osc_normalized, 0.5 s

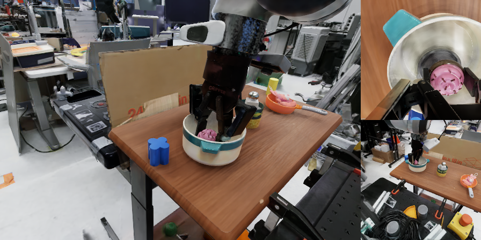R 498 164 37, -1 14 -99, -100 0 1, 50. Camera 268 428 264, 68 -55 -48, -60 -79 6

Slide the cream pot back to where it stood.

[0.000, 0.001, 0.002, 0.000, 0.000, 0.000, 0.79]
